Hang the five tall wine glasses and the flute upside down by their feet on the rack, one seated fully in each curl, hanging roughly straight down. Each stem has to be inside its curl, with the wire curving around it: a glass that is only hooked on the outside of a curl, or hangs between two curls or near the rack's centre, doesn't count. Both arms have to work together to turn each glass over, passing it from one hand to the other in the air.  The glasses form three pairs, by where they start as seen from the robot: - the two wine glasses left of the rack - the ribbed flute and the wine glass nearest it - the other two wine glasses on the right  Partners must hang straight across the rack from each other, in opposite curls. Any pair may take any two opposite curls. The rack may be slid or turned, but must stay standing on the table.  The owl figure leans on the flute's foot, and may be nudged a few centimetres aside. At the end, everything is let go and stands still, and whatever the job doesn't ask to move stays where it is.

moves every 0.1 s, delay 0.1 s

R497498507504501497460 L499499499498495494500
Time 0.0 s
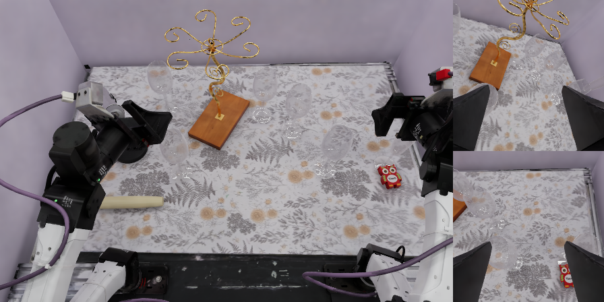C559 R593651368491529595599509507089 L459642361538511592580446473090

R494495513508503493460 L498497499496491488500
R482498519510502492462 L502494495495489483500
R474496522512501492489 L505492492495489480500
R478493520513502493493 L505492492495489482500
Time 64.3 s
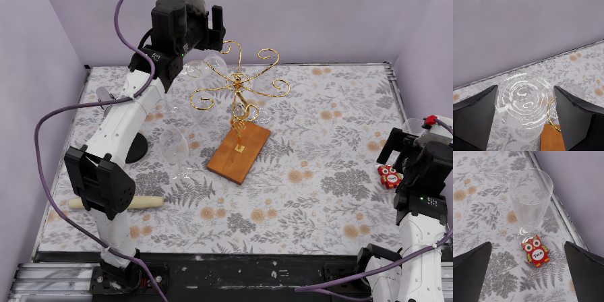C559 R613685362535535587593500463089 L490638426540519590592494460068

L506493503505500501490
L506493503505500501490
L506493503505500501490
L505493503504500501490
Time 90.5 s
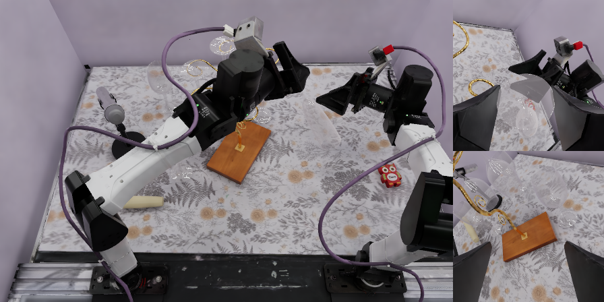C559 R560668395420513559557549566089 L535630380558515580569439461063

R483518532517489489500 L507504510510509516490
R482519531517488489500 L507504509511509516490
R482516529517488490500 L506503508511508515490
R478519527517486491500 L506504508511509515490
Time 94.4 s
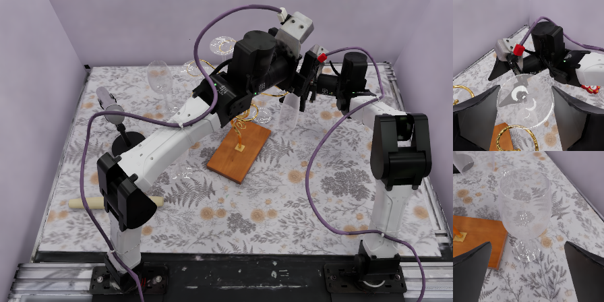C559 R540691421408514536537500593089 L542638391573519566567498426063

L478489508501496498490
L478484505502496497490
L476481502503496496490
L475478497504497496490
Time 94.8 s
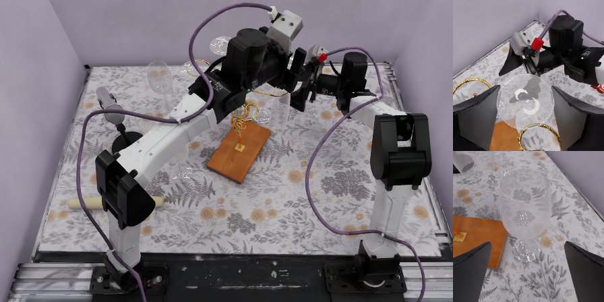C559 R540691421408514536537500593089 L537642397569522569571498430063

L473473493505497495490
L472473491505497496490
L474474490506497496490
L478474485507498496490
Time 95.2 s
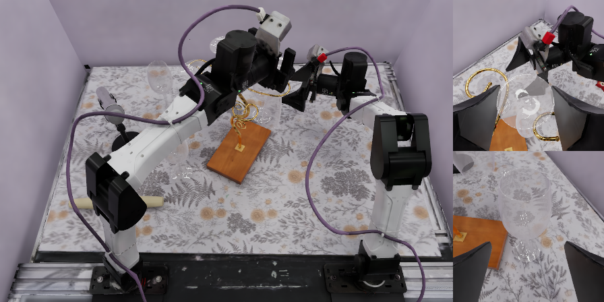C559 R540691421408514536537500593089 L531642397568520571572498431063

L481475482507499496490
L485475477507500496490
L489474474507501496490
R501499502501501500500 L491475472507502495490
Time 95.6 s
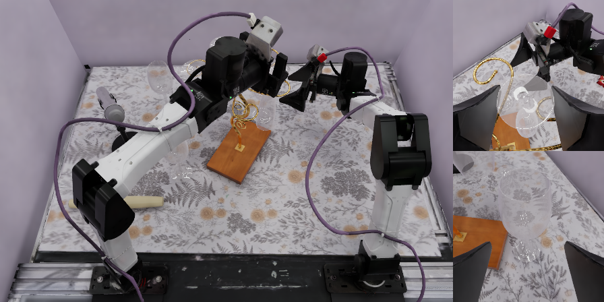C559 R540691421408514536537500593089 L527641393568518571572500431063

R501499503501502500500 L491477473506502495490
R492501507501503500500 L495480473506502496490
R483503511501504500500 L497482473505502496490
R473506514501504500500 L501486474503503497490
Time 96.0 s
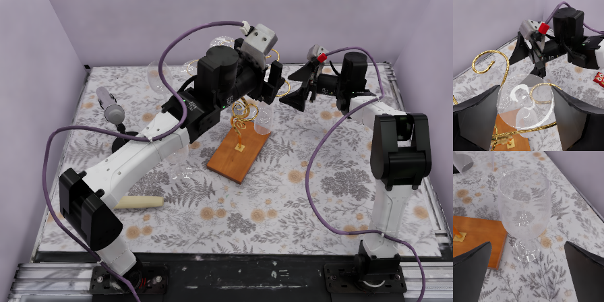C559 R539691422408514537537500593089 L526640387570515570571500429063

R466507515500503500500 L503490475502503499490
R466504515500503500500 L506490481501502499490
R469500516500503500500 L510492484501502500490
R474498515501503501500 L510492487500502500490
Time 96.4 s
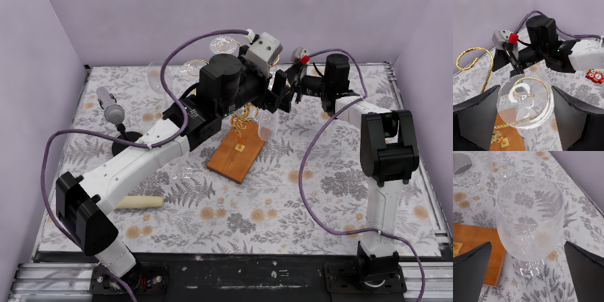C559 R529695424408515535536500593089 L529641383572515567568500427063

R477497514501503501500 L510492489
R485498509 L509492493500501501490
R492497506501502501500 L510493495
R498495505 L509495498498500501490
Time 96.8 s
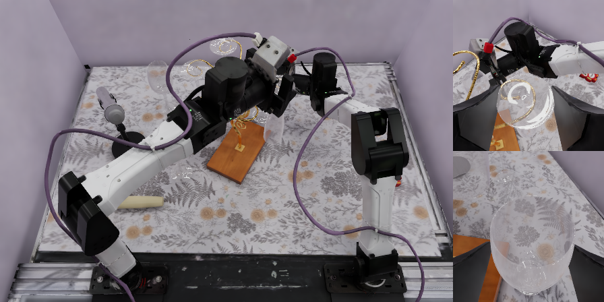C559 R523696426407515535535500594089 L532640380574515565566500425063

R500494506502502501500 L508496500498500502490
R500494506 L506496503498499502490
R500494506 L504496505498499502490
R501494505501502501472 L501496507498498502490
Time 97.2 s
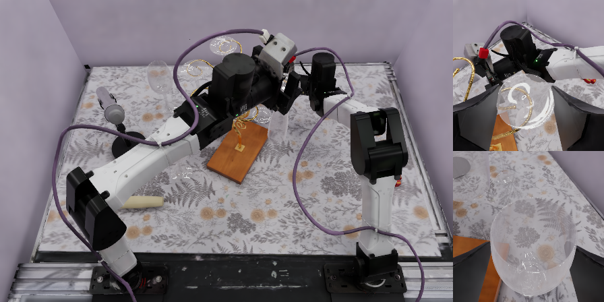C559 R522696426407515535535500594089 L535640381575516564565500424063

R501496503501502500472 L499495510497497502490
R501498502500502500479 L499494509498497501490
R500499501500501500487 L498494510498497501490
R500500499499500500487 L496494509498497500490
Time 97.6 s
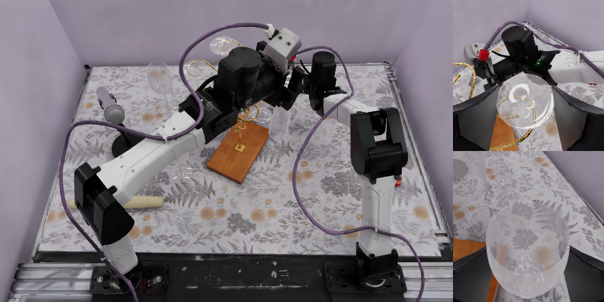C559 R522695427408514536537500593075 L537640385574518565566501425063

R500501498498500500487 L495493509499497499490
R502497499497500499490 L491490508500497498490
R504492499496500499490 L489487506501497497490
R505482501496500499490 L487486505501497497490
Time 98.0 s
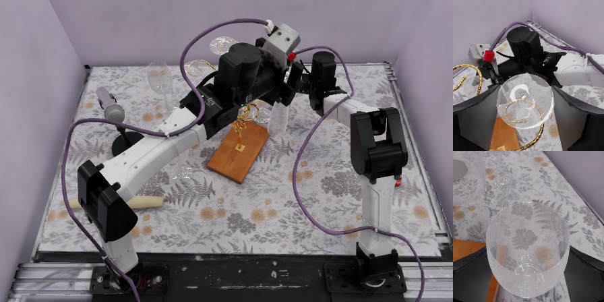C559 R522695427408515537537501593075 L536640387572518566568501426063

R504475501 L487485503502497496490
R504475500 L489485501502498496490
R504475500501500500490 L494488496502499496490
R505476499502500500490 L498490491502500496490
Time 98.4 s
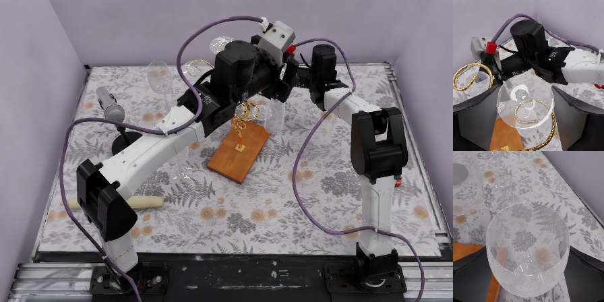C559 R522691429408516536537503593075 L534641390571518568569501428063

R505475500503500501490 L498489490502500496490
R505474500504500501490 L498490491502500497490
R505476500505500501490 L496487491502500497490
R505478499504500501490 L495488492501500497490
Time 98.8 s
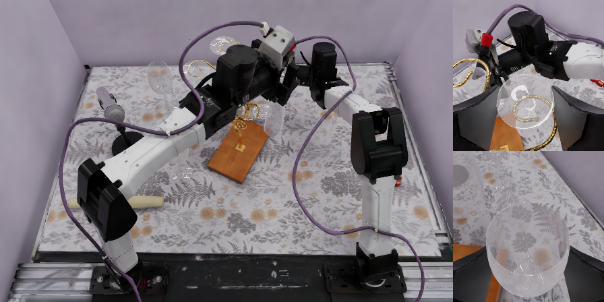C559 R522690429408516536537503593075 L534644390571519568569501428063

R505478499504500501490 L495490493
R505478499505500501490 L495493493500499498490
R505478499505500501490 L496496492
R504478499505499501490 L496496492
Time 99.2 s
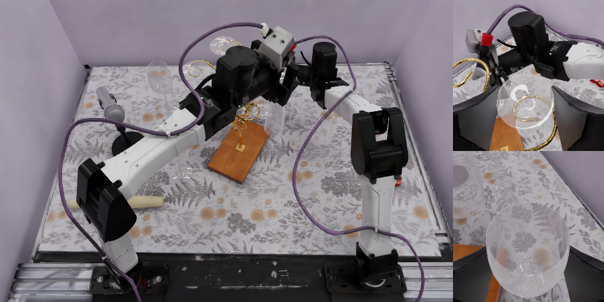C559 R523690429408516537538503593075 L534644390571518568569501428063

R502479498505499501490 L496496492
R500481498504499500490 L496496493
R498488497503498500490 L496496492
R498496498 L496496493
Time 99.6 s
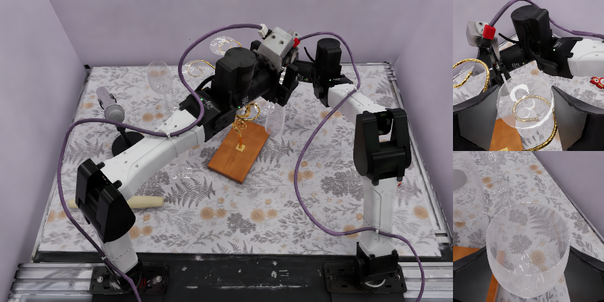C559 R524683430409514538538499592075 L534644390571516568569500428063

R498505498 L495496494
R499510498 L496496496
R499510499 L497497498
R499509500 L499498499
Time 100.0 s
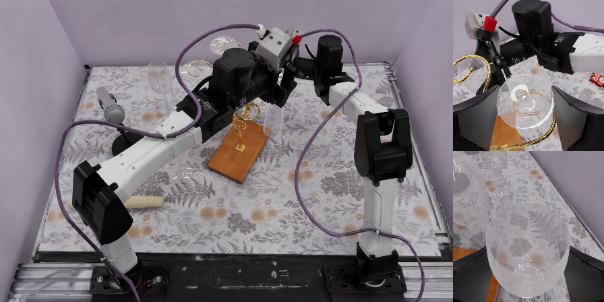C559 R524682429408513537537499593075 L533643388571517568569500428063

R499509500
R499508500
R499507500
R499507500 L501498500
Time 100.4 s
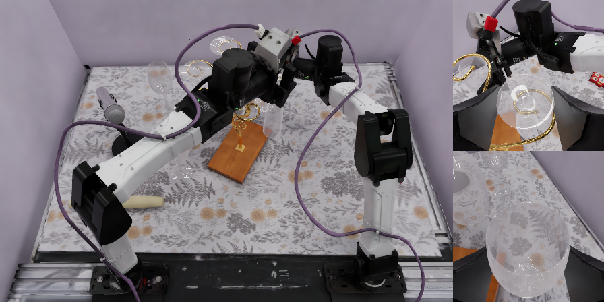C559 R524682429408514537537499593075 L533643388571518569570499428063

R499507500 L501498501
R499507500 L500498501
R500507500 L500498501
R500506501
R500506501
R500506500 L500498501
R500506500
R500504500
R500503500
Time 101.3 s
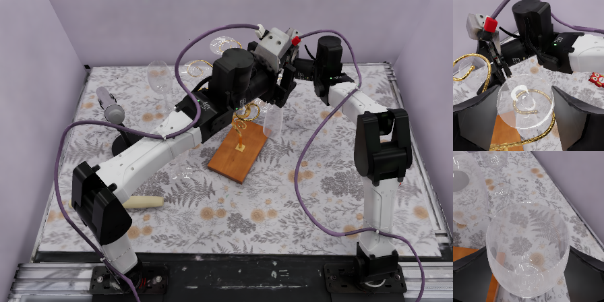C559 R524683429408514537537499593075 L533643388571518569570499428063

R500503500 L501498500
R501502500 L501498500
L501498500
L501498500
hold
R506497492492500502490 L501498500500501500514
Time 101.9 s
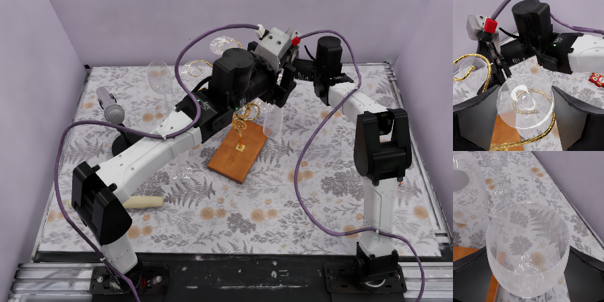C559 R524684429408514537537499593075 L533643388571518569570499428063

R512492485485500504490 L501498500500501500513
R522483479481501506490 L500502500499500501511
R531470476479502508490 L500509499497500503500
R533458477483503508490 L499513498496500504500
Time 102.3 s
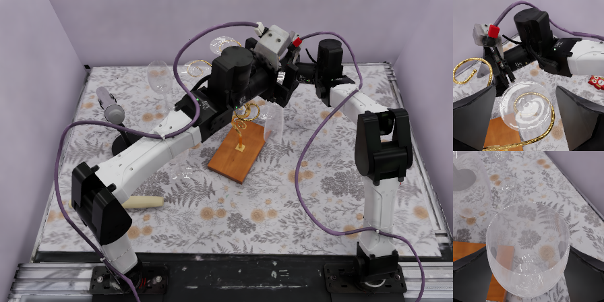C559 R526688426408517535537513592075 L533641388571516569570499428075

R533443476486503509490 L496509497495500504500
R530439474488503509490 L494504497494500504500
R528444473487503509490 L493499496493499504500
R533444470484505509490 L490489495489498499515
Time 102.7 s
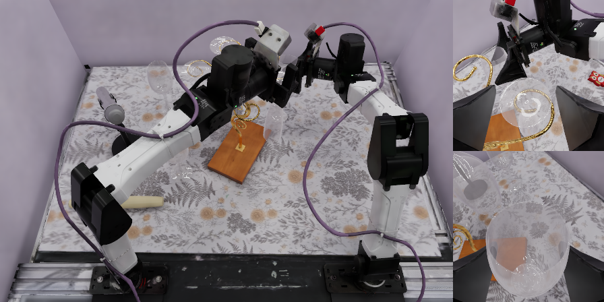C559 R538676422409516538541529586075 L532639387571519568570499428075

R538443467482507510490 L487485496486496495515
R540440462481510512490 L480482500482493491511
R540436459481512513490 L474481504479491488500
R534435455481514514490 L468483504478489486500
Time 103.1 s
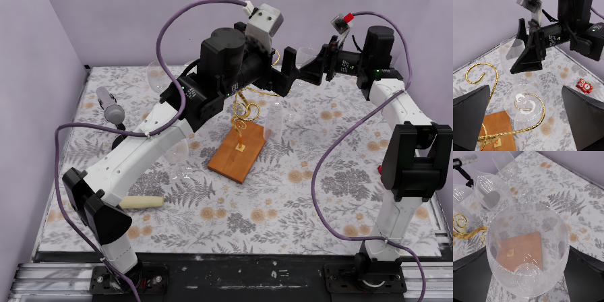C559 R550664415412514546547546575075 L527626386569516570572486432089

R530435453482515514490 L465486502477489484500
R522445452483516514490 L466497496478490485500
R517452455484516513490 L465498490480491486500
R513463463486515512490 L467493485484492487500
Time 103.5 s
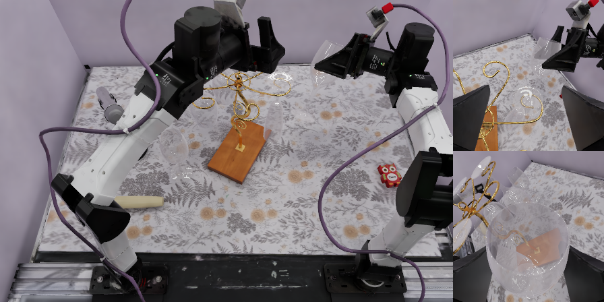C559 R558647402418511555550561562075 L517619387564517575575464445089

R509467466486516512490 L465493480487492486500
R508470466486518513490 L463501478486491485500
R507474469487517511490 L468511483486491488500
R504473468490517511490 L468510483488491486500
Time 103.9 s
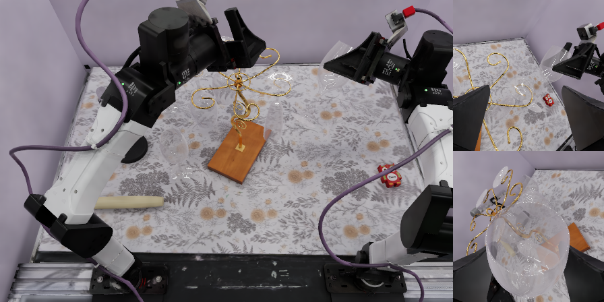C559 R559640391424510564550572548075 L506612379561513578571448454089

R502473469492517511490 L468509483489490485500
R501481474492516510490 L470513486490490487500
R500483478492515510490 L468509484492489484500
R500484482492514510490 L468508482493488482500
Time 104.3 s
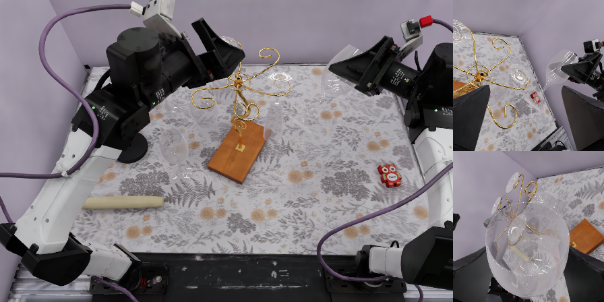C559 R559633382432508573550578538075 L496611371557511581566435463089

R499489486493512509490 L473512486493489485500
R498489484492514511490 L475513484492489484500
R497487481491516513490 L477516483491490483500
R497487483492515513490 L483523487490491486500
